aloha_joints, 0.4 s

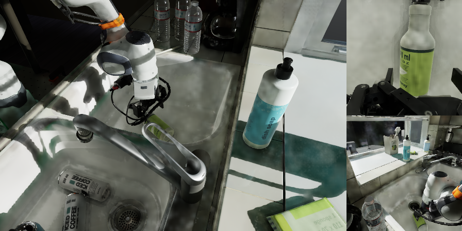R joints 18 21 3 -139 11 165 36, 464 188 -148, 3 10 -100, 45 89 10, 88. Camera 744 -413 515, -21 67 -71, 95 31 1
[0.321, 0.364, 0.047, -2.434, 0.191, 2.887, 0.628, 1.00]

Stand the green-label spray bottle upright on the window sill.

[0.335, 0.372, 0.037, -2.446, 0.185, 2.927, 0.661, 1.00]
